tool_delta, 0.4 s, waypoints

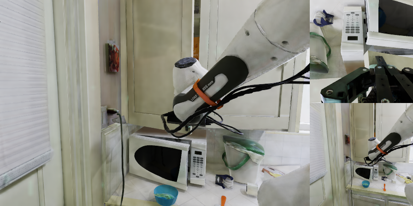R 148 191 746, 16 77 62, -96 -3 28, 0. Camera 568, 0 11 99, 100 -1 0

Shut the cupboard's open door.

R435492551498498493499
